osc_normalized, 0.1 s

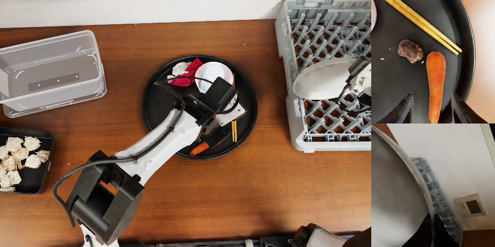R 397 -387 280, 93 13 -36, 37 -48 79, 3. L 319 -49 97, 20 -27 -94, -83 -55 -2, 40. Camera 28 47 893, 37 -2 -93, -5 -100 0

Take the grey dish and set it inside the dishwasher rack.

[-0.004, -0.018, -0.003, -0.001, 0.001, 0.004, 1.00, -0.002, 0.001, 0.000, 0.000, 0.000, 0.000, 0.15]
